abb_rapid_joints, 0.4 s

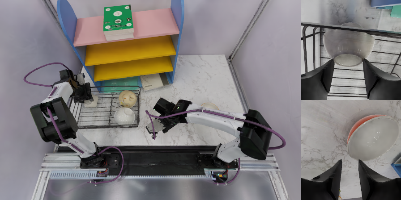R joints 56 89 62 -48 3 -67, 200 -65 98, 17 20 -96, 80 54 26, 30. L joints 22 97 67 -36 8 9, 342 423 80, 40 2 -92, 18 -98 6, 52. Camera -109 14 859, 50 3 -87, 0 -100 -3
T_ROB_R: MoveAbsJ [56.5,88.8,61.6,-47.9,2.6,-67.2], vmax, fine, tool0;
T_ROB_R: g_MoveTo 29.9;
T_ROB_L: MoveAbsJ [21.6,97.3,66.7,-36.0,7.5,9.0], vmax, fine, tool0;
T_ROB_L: g_MoveTo 52.3;

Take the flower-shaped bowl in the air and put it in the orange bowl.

T_ROB_R: MoveAbsJ [52.2,80.1,58.1,-41.7,-8.5,-62.0], vmax, fine, tool0;
T_ROB_R: g_MoveTo 31.3;
T_ROB_L: MoveAbsJ [21.3,99.3,75.4,-49.9,4.9,9.5], vmax, fine, tool0;
T_ROB_L: g_MoveTo 39.7;
